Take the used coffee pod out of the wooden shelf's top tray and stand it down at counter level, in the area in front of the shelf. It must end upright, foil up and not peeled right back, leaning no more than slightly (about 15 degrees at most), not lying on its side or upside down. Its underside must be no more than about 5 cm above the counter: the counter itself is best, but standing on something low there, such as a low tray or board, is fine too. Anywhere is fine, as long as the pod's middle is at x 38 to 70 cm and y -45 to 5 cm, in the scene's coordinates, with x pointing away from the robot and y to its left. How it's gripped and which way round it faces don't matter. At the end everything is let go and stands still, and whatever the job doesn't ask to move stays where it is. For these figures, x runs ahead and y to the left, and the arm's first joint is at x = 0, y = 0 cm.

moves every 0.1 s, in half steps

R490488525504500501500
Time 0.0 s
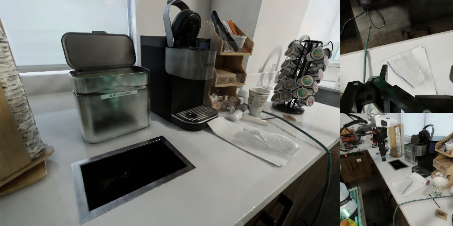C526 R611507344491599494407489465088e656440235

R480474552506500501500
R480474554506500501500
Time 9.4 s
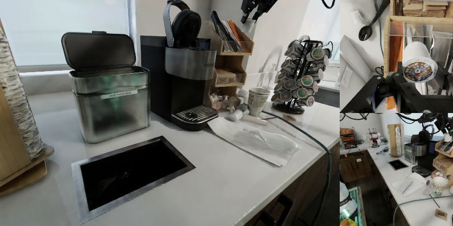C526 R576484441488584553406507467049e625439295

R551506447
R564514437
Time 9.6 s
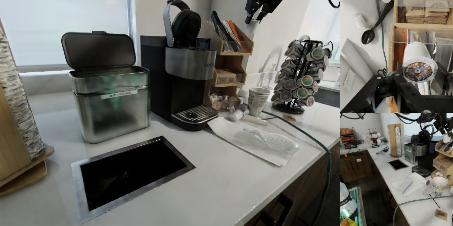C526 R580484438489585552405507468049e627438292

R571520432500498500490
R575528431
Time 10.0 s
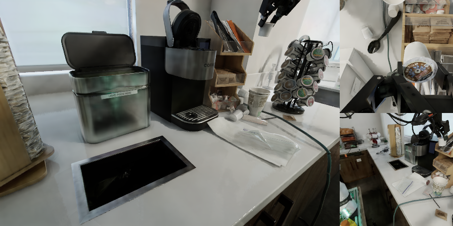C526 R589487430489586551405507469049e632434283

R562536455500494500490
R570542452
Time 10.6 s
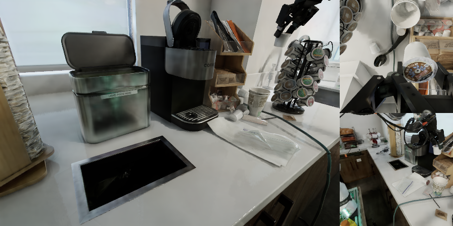C526 R603496421491588547405507468049e638433276

R547536473
R546538475499496504490
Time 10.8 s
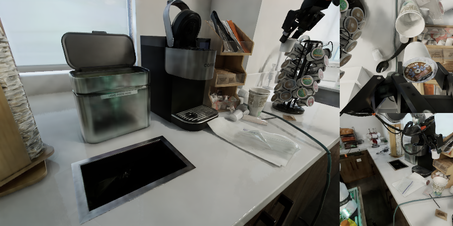C526 R607500419491589545406507468049e639433274

R546544475499496506490
R555554472497496504490
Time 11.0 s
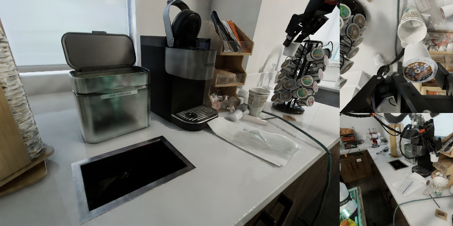C526 R610504417491590543406506468049e640433273

R544540478
R543544480499496504490
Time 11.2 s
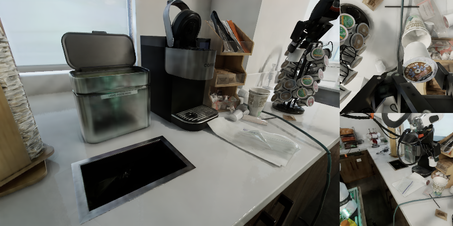C526 R615508415492591541406506468049e641433272

R543548480499496504490
R552558480499496504490
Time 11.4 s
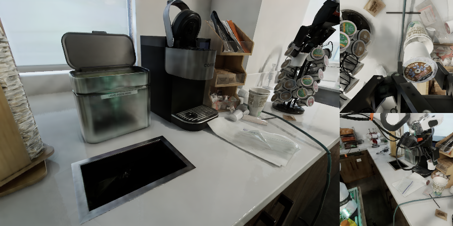C526 R618512413492591540406506467049e642433271

R541542486
R540546488501498504490
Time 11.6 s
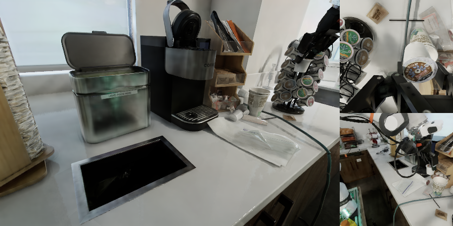C526 R621517411492592538406505467049e642433271

R538552488499498504490
R545562485499496504490
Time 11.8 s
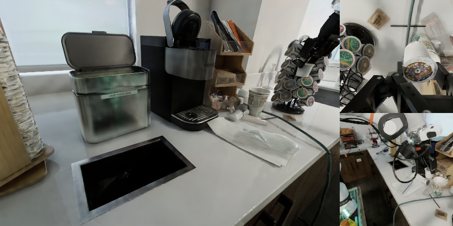C526 R624521409492593536406504467049e642433271

R536548491
R537554496502498502490
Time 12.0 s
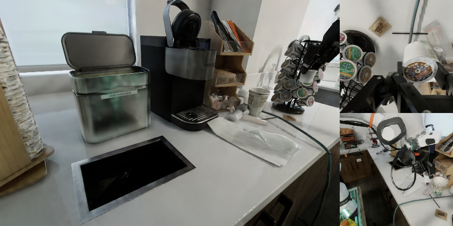C526 R627525407491593535406504467049e643433271

R536560499500498502490
R540574500
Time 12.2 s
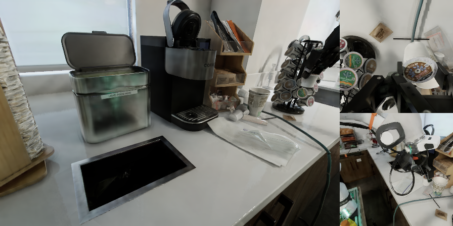C526 R629530406491594534406503466049e643433272

R533558507
R533566509502500500490
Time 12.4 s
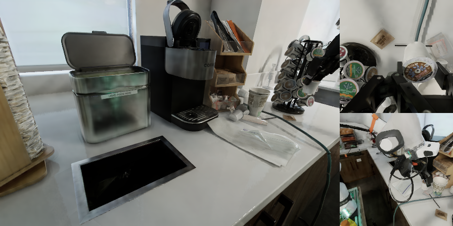C526 R631535405491594532406502466049e643433274

R533570511502500500490
R535582509500500500490
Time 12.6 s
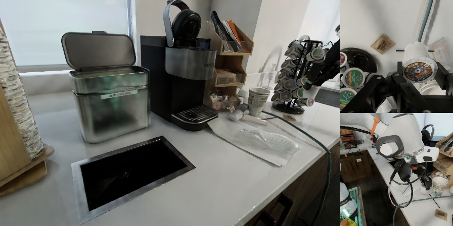C526 R633540404491595531406502466049e642433276

R530564513
R528568514
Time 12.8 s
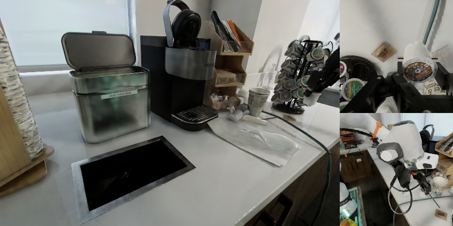C526 R635546403491595530406501466049e641433278

R526574516
R526586514506498501490
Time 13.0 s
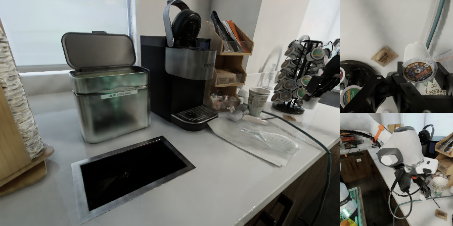C526 R636551403490595530406501466049e640434281

R524568516506498499490
R520568517506500499490
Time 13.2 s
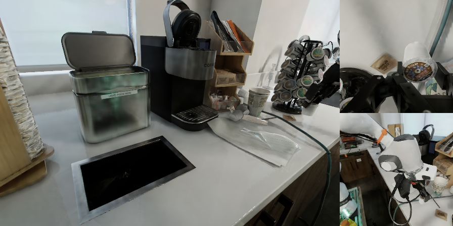C526 R637557402490595529406500466049e638435285

R515564519506500499490
R513562518506500499490
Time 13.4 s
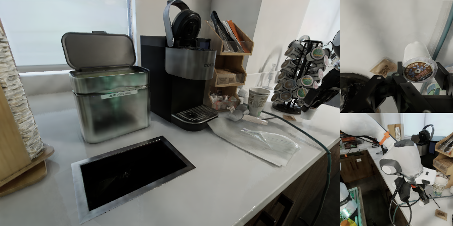C526 R637561402489595529406500466049e637436288

R513560518507500497490
R511546520507500497490
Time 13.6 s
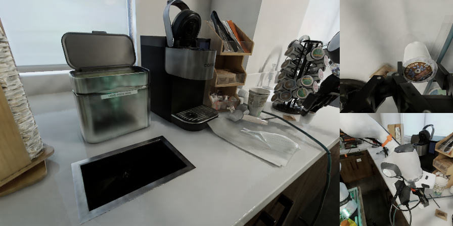C526 R638565402489595529406500466049e635436291

R509538520507500497490
R509530520507500497490
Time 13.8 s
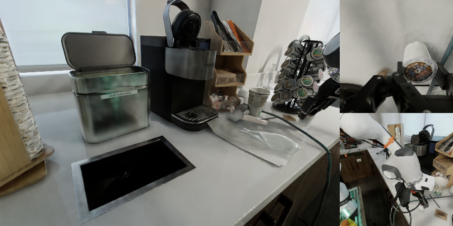C526 R637568402489595529406500466049e634437293

R509526520507500497490
R511524520507500497490
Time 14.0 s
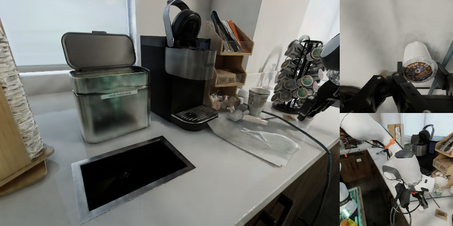C526 R637570402489595529406500466049e633438294

R513522520507500497490
R513522520507500497490
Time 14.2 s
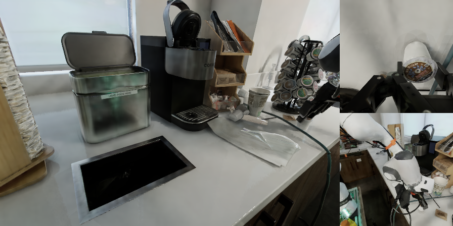C526 R637572402489595529406500466049e633438295

R515522522507500497490
R517516523507500497490
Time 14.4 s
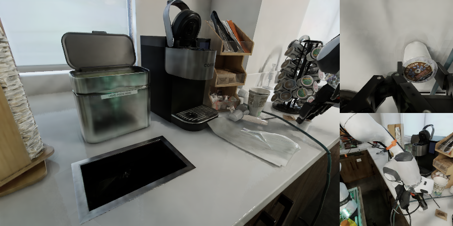C526 R637573402489595530406500466049e632439296

R517512523507500497490
R517508521505500497490
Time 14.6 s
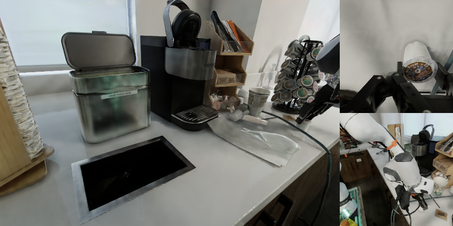C526 R637573402489595530406500465049e632439297

R517508521505502497490
R517508521505502497490
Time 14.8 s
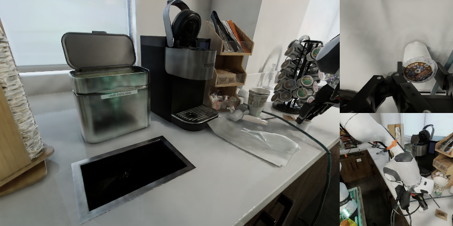C526 R637573402489595530406500465049e632439297

R517508521505502497490
R515508519
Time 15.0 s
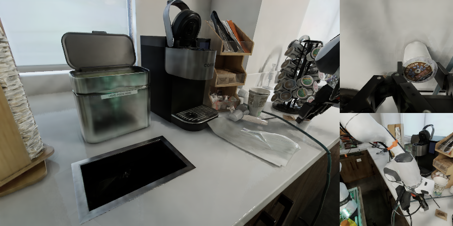C526 R638573404490594531406501466049e632439297

R510508512
R505508505
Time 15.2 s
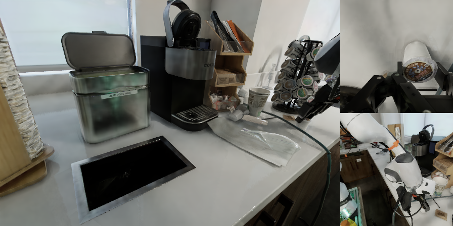C526 R639573405490594532406502466049e632440298

R502508500
R501508496
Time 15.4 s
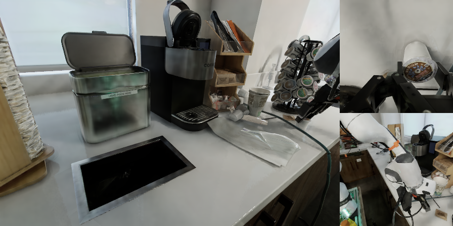C526 R639573405490594533406502466049e632440299

R501508496
R501508494
R501508494498500500522
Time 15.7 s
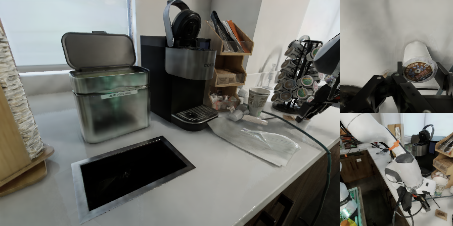C526 R639573405490594533406502466049e632440299

R501508494498500500522
R501508494498500500522
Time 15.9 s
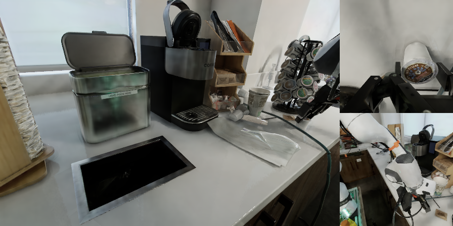C526 R639574405490594532406502466059e632440299

R501504496500500500516
R496496499502500500508
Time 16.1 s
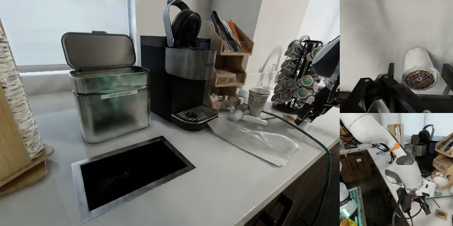C526 R639576404491595531406502466071e631440300

R496488501
R496486501
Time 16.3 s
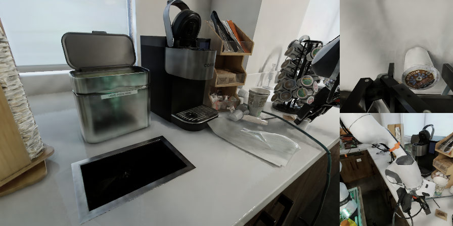C526 R639576405491594532406502466071e631440300

R496488499
R496490497
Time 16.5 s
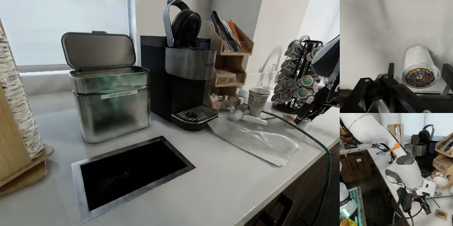C526 R639575405491594532406503466071e631440300

R497490495
R497492495
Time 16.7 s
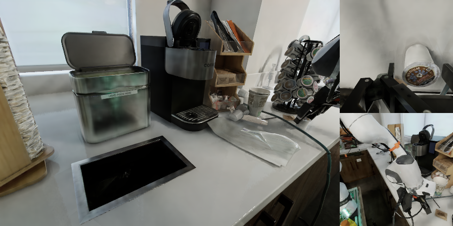C526 R639575406491594532406503466071e631440300

R497494493
R500484488498498500509
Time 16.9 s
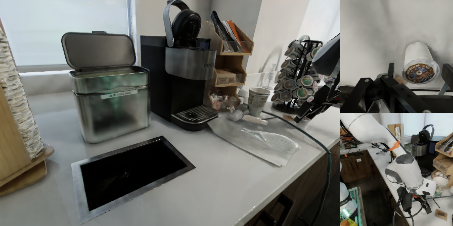C526 R639574406491594533406503466071e632440299

R501474482498498500509
R504450476498500500516
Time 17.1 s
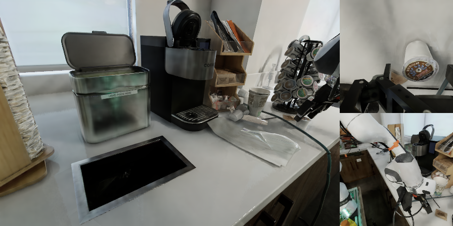C526 R639572406491594533406503465080e632439298

R505432470498502502508
R503412464496502501507
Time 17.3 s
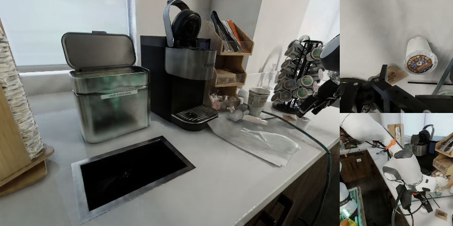C526 R640567405492594534406504465088e634437293

R500400462
R499400464
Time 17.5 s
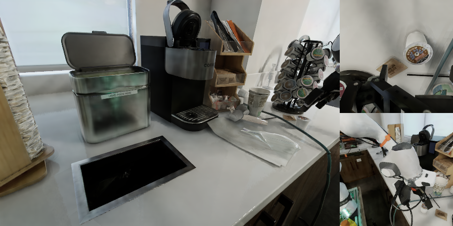C526 R640559404491594534406504465088e638435287

R499408465
R500442472
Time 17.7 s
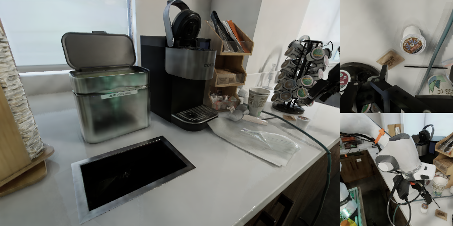C526 R639552402490594534407503465088e641434281

R506472477
R509498483494504499500
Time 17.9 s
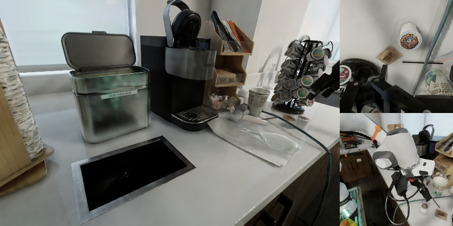C526 R639548401489593534407502464088e642433277

R510510487494504499500
R510512489494504497500
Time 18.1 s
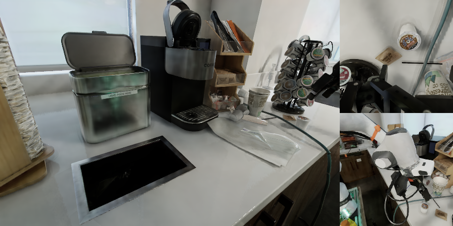C526 R639549401489593534406502465088e642433277

R509512491494504497500
R509508495
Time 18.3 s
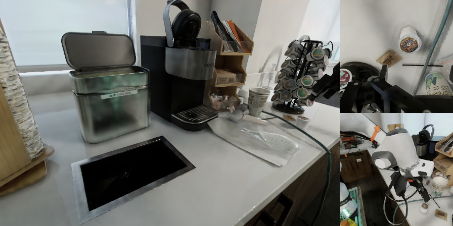C526 R640549400490594533406502465088e642433277

R506506499
R504502501
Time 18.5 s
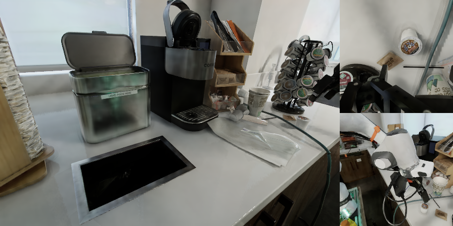C526 R640550400491594532406502466088e642433277

hold
hold
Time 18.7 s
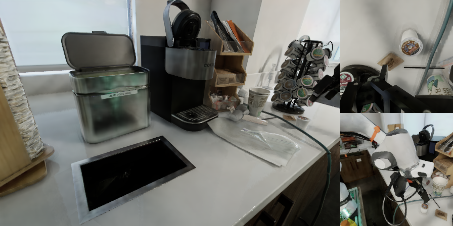C526 R641550399491594532406502466088e642433277

R497500504
R497500504
R497500504
R497500504
R497500504
R499500504
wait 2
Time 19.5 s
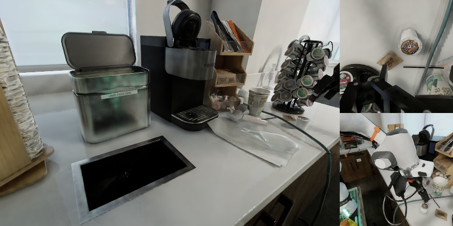C526 R640550400491594532406502466088e642433277

hold
hold
hold
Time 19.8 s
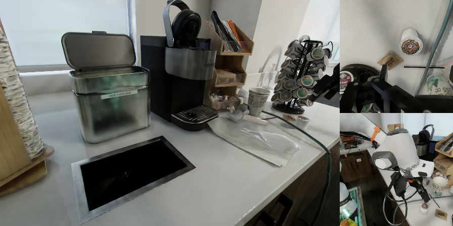C526 R640550400491594532406503466088e642433277

hold
hold
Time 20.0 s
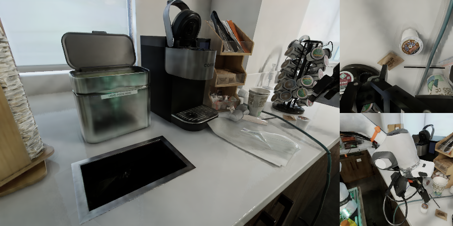C526 R640550400491594532406503466088e642433277

hold
hold
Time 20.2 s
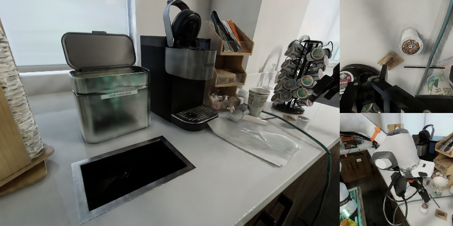C526 R640550400491594532406503466088e642433277

hold
hold
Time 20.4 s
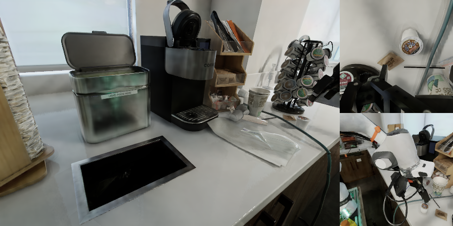C526 R640550400491594532406503466088e642433277

hold
hold
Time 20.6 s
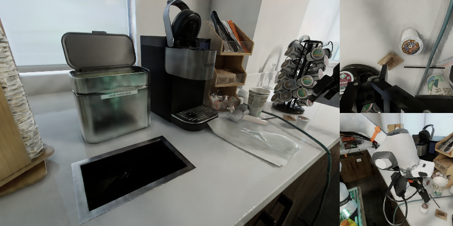C526 R640550400491594532406503466088e642433277

hold
hold
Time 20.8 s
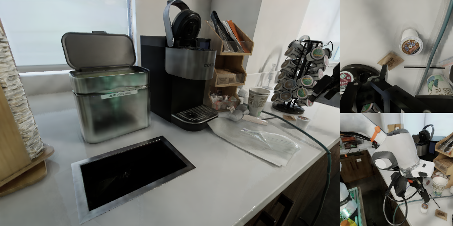C526 R640550400491594532406503466088e642433277

hold
hold
